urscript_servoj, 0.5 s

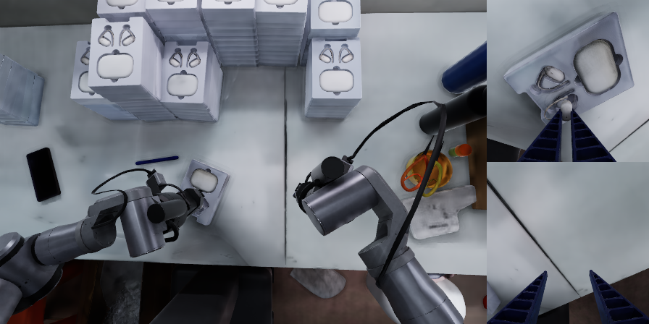R joints -31 -71 35 -102 -73 81 -28, 306 -354 121, 0 0 -100, -51 -86 1, 59. L joints -48 17 -56 -95 39 90 -23, 301 -33 72, 11 -10 -99, 65 -74 15, 13. Camera 328 -237 868, 12 9 -99, 2 -100 -9
servoj([-0.5453, -1.2449, 0.6038, -1.7756, -1.2738, 1.4164, -0.4955]) # right
rq_move(108) # right
servoj([-0.8430, 0.3052, -0.9737, -1.6523, 0.6789, 1.5630, -0.4013]) # left
rq_move(222) # left

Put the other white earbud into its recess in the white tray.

servoj([-0.5465, -1.2429, 0.6007, -1.7789, -1.2761, 1.4160, -0.4951]) # right
servoj([-0.8821, 0.2933, -1.0143, -1.6210, 0.7018, 1.5299, -0.3735]) # left
rq_move(234) # left
